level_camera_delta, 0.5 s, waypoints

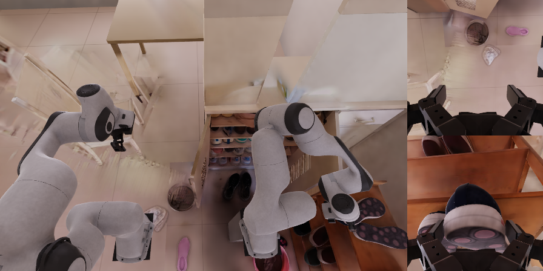R 683 1030 129, 57 82 -3, 5 0 100, 81. L -357 795 415, 0 100 -2, 1 -2 -100, 85. Camera 1089, -1 87 48, 100 1 0

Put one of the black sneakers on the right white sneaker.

R502487517500505500461
